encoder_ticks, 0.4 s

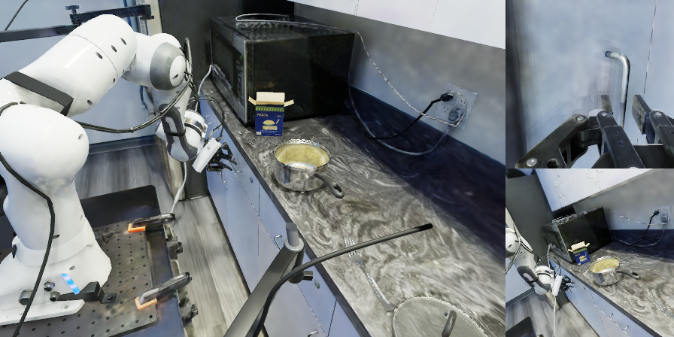R joints 45 68 10 -83 -102 135 45, 520 511 -123, 76 -5 -65, -65 2 -76, 28. Camera 180 -556 582, 32 78 -54, 93 -38 0
2556,2825,2159,1100,890,3583,2565,28

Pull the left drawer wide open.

2551,2827,2164,1100,893,3596,2563,0
